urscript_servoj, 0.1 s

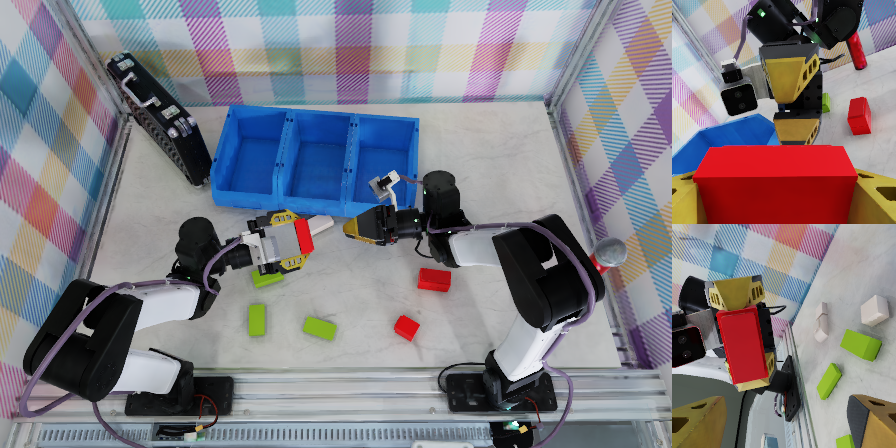R joints 22 98 39 43 -71 52, 273 -25 160, -6 99 -10, 38 -7 -92, 63. L joints -20 79 18 58 54 30, 248 68 183, 27 -96 -4, -86 -22 -46, 63. Camera -165 -12 950, 50 1 -87, -1 -100 -2
servoj([0.3780, 1.7160, 0.6727, 0.7543, -1.2426, 0.9110]) # right
rq_move(86) # right
servoj([-0.3555, 1.3814, 0.3150, 1.0193, 0.9386, 0.5239]) # left
rq_move(88) # left

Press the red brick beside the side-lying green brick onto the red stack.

servoj([0.4251, 1.7731, 0.7437, 0.9640, -1.3400, 0.9962]) # right
rq_move(89) # right
servoj([-0.3566, 1.3833, 0.3153, 1.0852, 0.9527, 0.5078]) # left
rq_move(196) # left
